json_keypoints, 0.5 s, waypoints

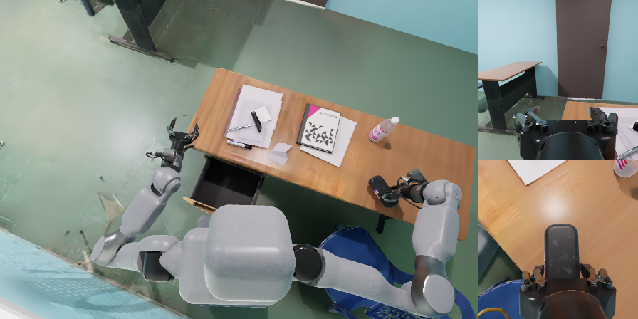R 286 -675 60, 20 12 -97, 51 -86 0, 64. L 544 212 218, 97 -13 -22, -14 -99 -2, 88. Camera 48 -11 1218, 31 0 -95, 2 -100 1
{"right": {"points": [262.7, -689.4, 176.6, 265.1, -639.4, 59.8, 307.6, -711.3, 59.8]}, "left": {"points": [428.4, 227.6, 244.6, 536.8, 158.5, 216.7, 551.8, 265.2, 218.9]}}

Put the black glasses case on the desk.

{"right": {"points": [278.0, -699.1, 140.8, 289.3, -664.4, 23.9, 313.6, -706.8, 23.9]}}
